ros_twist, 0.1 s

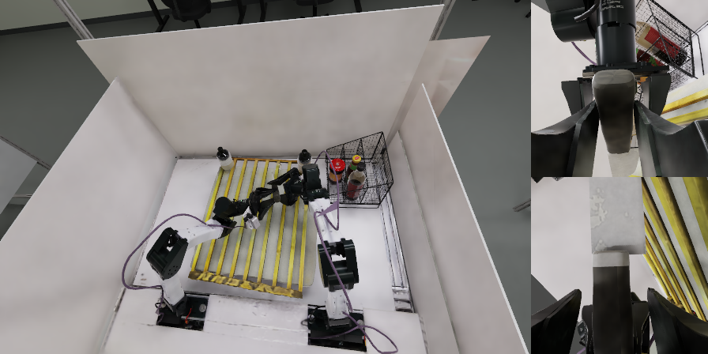R 440 -67 216, 37 79 -49, -52 -26 -81, 67. L 396 -74 245, 15 -97 18, -50 -23 -84, 33. Camera -12 -196 1064, 51 17 -84, 9 -99 -14

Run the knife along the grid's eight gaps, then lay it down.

right_twist: {linear: {x: 0.000, y: 0.000, z: 0.000}, angular: {x: 0.00, y: 0.00, z: 0.00}}
right_gripper: {position: 0.027}
left_twist: {linear: {x: 0.000, y: 0.000, z: 0.000}, angular: {x: 0.00, y: 0.00, z: 0.00}}
left_gripper: {position: 0.000}
